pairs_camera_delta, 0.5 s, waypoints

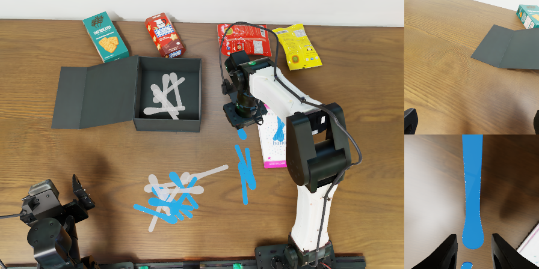R 112 -29 970, -3 43 90, 92 -35 19, 28. L -331 121 774, -37 -68 64, 91 -39 12, 90. Camera 924, 7 -34 -94

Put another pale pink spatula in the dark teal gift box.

R: position x=-31 y=+3 z=-76 rotation rx=+5.9 ry=-10.2 rz=-20.2 grip=+1 | L: position x=+0 y=+0 z=+0
